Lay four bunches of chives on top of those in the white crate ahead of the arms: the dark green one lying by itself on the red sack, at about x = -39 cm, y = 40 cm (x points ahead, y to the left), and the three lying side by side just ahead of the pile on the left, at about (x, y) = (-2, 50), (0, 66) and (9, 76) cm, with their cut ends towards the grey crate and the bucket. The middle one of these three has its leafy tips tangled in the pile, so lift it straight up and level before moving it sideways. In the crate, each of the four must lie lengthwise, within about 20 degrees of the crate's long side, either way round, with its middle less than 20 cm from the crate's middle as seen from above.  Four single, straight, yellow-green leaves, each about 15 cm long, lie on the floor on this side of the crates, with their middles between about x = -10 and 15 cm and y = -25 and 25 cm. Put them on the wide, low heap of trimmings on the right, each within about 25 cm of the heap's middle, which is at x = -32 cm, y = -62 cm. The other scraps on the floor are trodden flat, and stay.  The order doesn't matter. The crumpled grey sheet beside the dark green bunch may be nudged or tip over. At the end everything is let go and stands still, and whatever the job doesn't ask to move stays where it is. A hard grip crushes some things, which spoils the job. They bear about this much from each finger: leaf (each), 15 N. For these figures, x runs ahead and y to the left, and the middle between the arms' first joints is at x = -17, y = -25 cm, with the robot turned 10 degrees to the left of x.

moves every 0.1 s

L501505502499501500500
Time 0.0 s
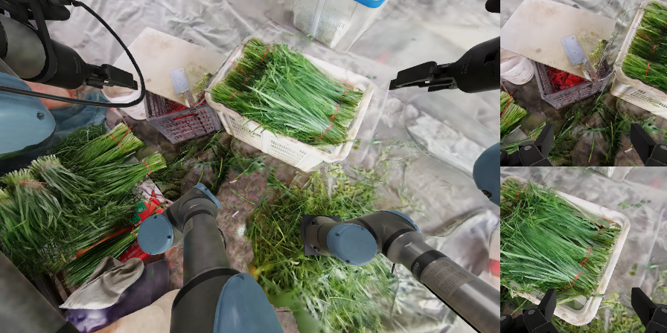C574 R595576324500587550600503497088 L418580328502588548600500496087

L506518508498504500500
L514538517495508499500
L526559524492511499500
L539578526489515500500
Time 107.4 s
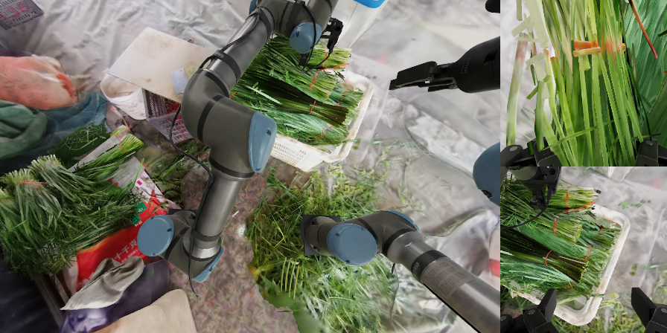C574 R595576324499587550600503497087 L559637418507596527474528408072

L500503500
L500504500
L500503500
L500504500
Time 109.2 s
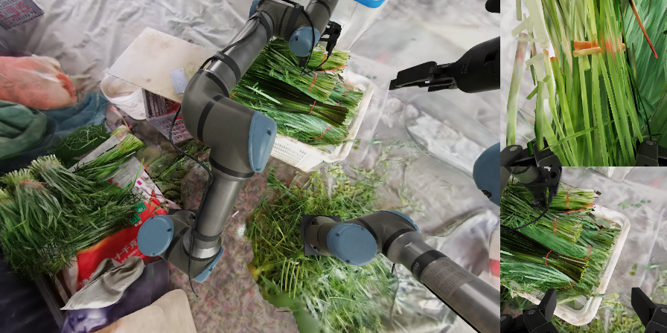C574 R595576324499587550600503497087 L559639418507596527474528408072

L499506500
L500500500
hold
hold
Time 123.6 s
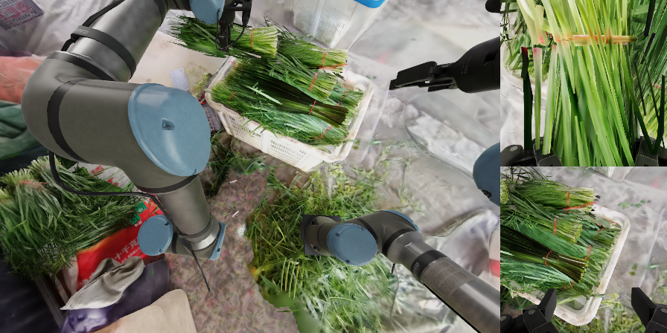C574 R595576324499587550600503497087 L486617411501598520485520403071

L602490479503511498490
L590491474502510498490
L588491468502510499490
L613487456503513498490
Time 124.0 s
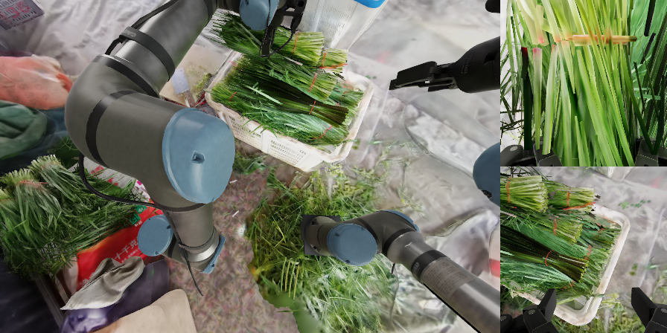C574 R595576324499587550600503497087 L524613401506597523472524407071

L589491460502510498490
L564494468501507498490
L540496480501504499490
L517499490
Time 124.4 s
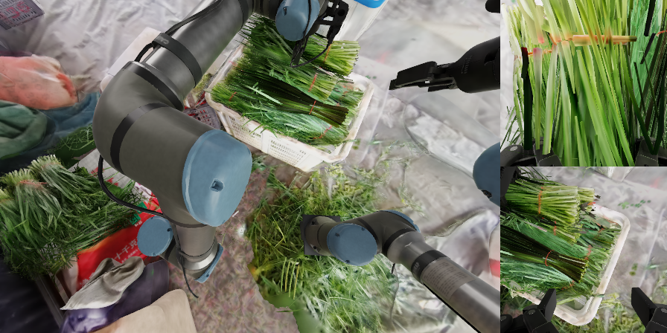C574 R595576324499587550600503497087 L546610391510596524465526410071

L504500498
hold
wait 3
L501519501
L501553501
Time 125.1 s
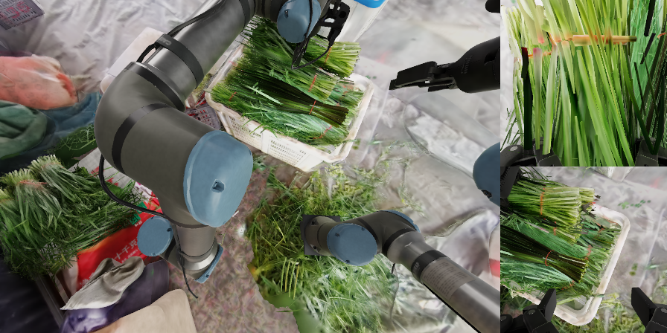C574 R595576324499587550600503497087 L546614391510596525465527410071

L500568499
L499546498
L499513499
hold
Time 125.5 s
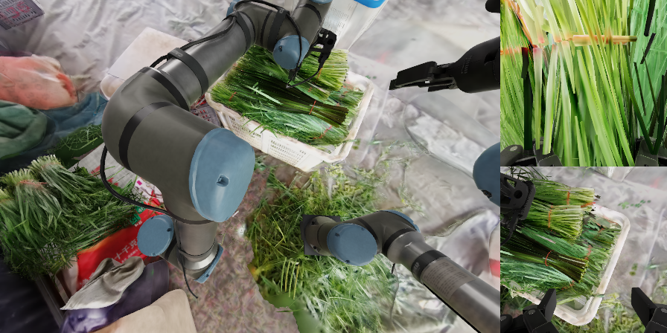C574 R595576324499587550600503497087 L546628391510596525465526410071

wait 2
L500501500
L500502500
L500503500
L500503500
L500503500
L500504500
L500505500
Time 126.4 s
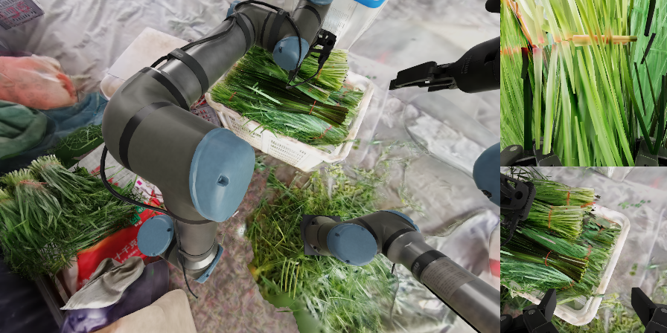C574 R595576324499587550600503497087 L546629391510596525465527410071

L500504499
L500503499
L500503499
L500503500
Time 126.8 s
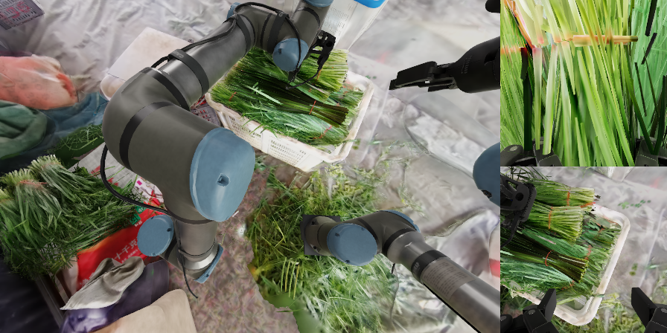C574 R595576324499587550600503497087 L546630391510596525465527410071

L500503500
L500503500
L500504500
L500505500
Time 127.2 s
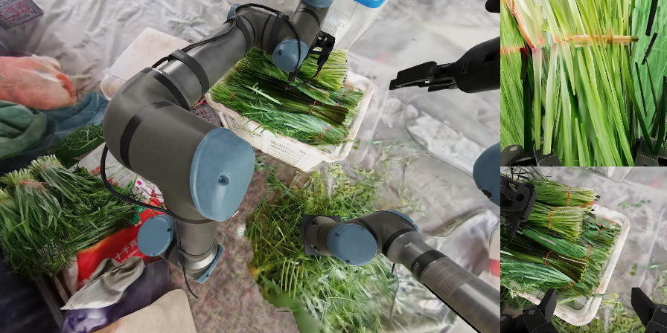C574 R595576324499587550600503497087 L546630391510596525465527410071

L500504500
L500503499
L500503499
L500504500
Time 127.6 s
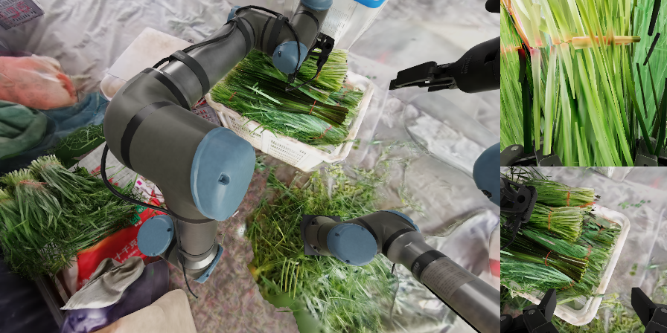C574 R595576324499587550600503497087 L546631391510596525465526410070

L500502500
L500503500
L500504499
L500504499
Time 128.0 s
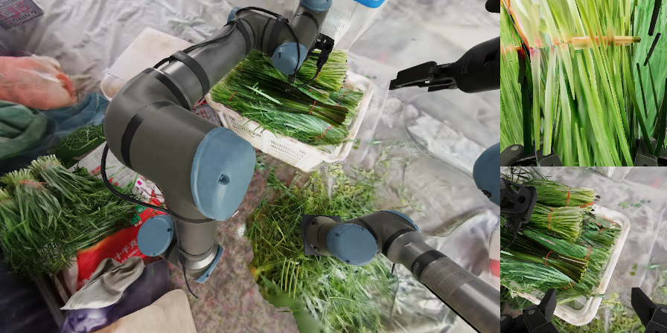C574 R595576324499587550600503497087 L546632391510596525465527410070

L500504499
L500500500
hold
hold
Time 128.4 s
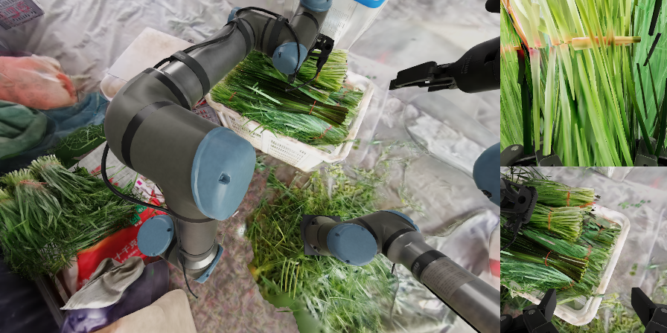C574 R595576324499587550600503497087 L546632391510596525465526410070

hold
L500500500500500500518
L500500500500500500518
L500500500500500500518
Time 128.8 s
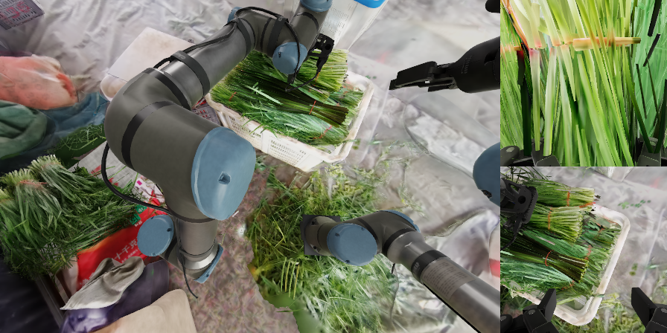C574 R595576324499587550600503497087 L546632391510596525465526410081

L500500500500500500512
L499486497
L497473493
L495452488
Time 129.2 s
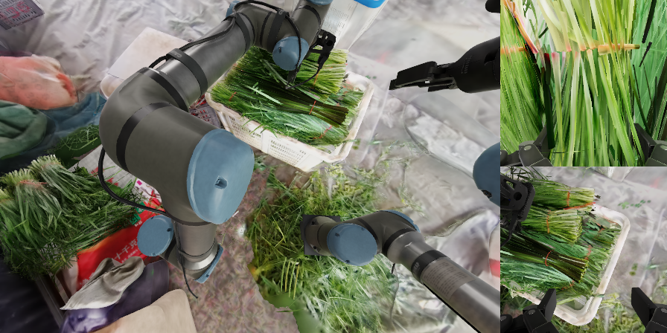C574 R595576324499587550600503497087 L546627389509597524465526410088

L494442485
L491437479
L488440475
L487447474
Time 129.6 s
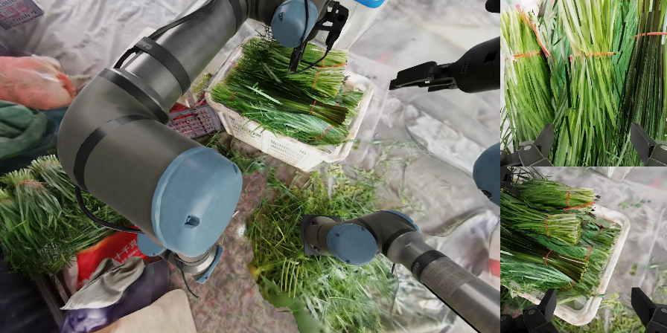C574 R595576324499587550600503497087 L542606382509597524465526410088

L489452477
L493471486
L497486494
L500498499
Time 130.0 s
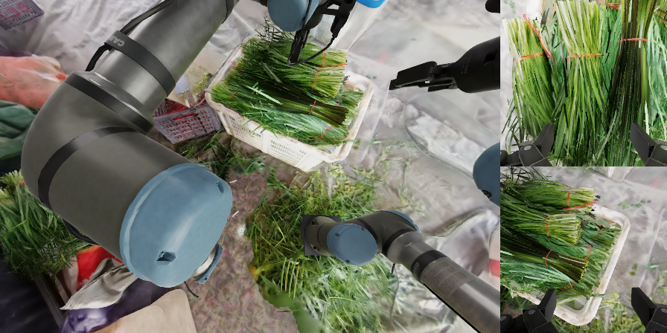C574 R595576324499587550600503497087 L540597377510596524465526410088

hold
hold
hold
hold
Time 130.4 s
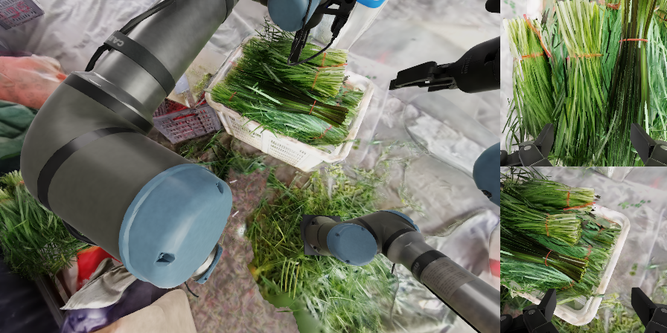C574 R595576324499587550600503497087 L540596377510596525465526410088

hold
hold
hold
hold
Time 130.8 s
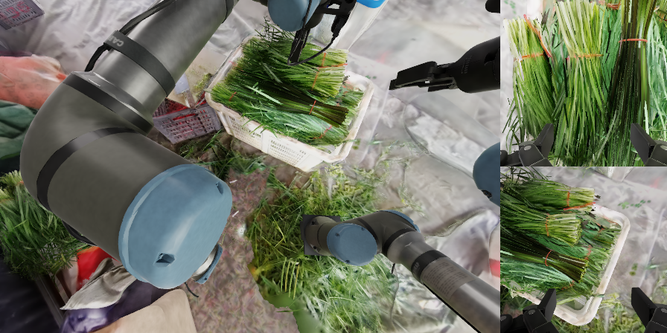C574 R595576324499587550600503497087 L540596377510596525465526410088

hold
hold
hold
hold
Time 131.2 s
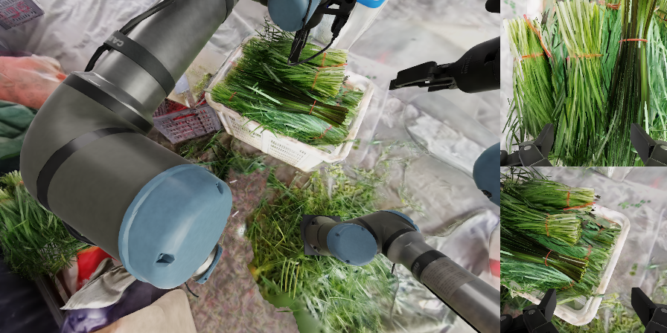C574 R595576324499587550600503497087 L540596377510596525465526410088

done
